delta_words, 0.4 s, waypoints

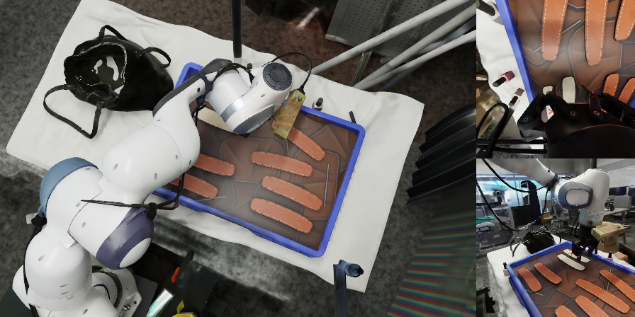R 35 1151 376, -15 99 3, -44 -4 -90, 63. Camera 1272, 0 97 22, 100 0 0

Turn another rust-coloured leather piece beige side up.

R right 67 down 6 away 5 tipnear 14 cw 8 tipright 26 close 1
